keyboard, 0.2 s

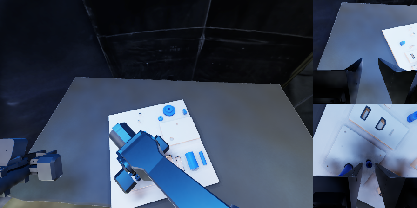R -64 517 96, -9 99 10, 71 -1 71, 24. L -351 406 107, 2 75 67, 100 0 -2, 31. Camera 561, -3 82 57, 100 4 0

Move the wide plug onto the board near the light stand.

R> d3 r12 w10 e1 z8
